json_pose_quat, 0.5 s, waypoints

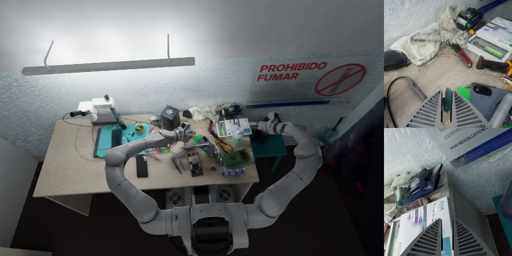R 676 -390 57, 59 38 -71, -8 -85 -52, 19. L 641 30 50, 50 -48 -72, -69 -72 0, 16. Camera -146 49 1367, 53 -1 -85, -6 -100 -2
{"right": {"position": [0.676, -0.390, 0.057], "rotation": [0.245, -0.917, 0.121, -0.292], "gripper": 0.019}, "left": {"position": [0.641, 0.030, 0.050], "rotation": [0.139, 0.860, -0.348, 0.347], "gripper": 0.016}}

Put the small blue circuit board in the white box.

{"right": {"rotation": [0.244, -0.917, 0.121, -0.292], "gripper": 0.018}, "left": {"position": [0.676, -0.078, 0.123], "rotation": [0.133, 0.864, -0.325, 0.362], "gripper": 0.013}}
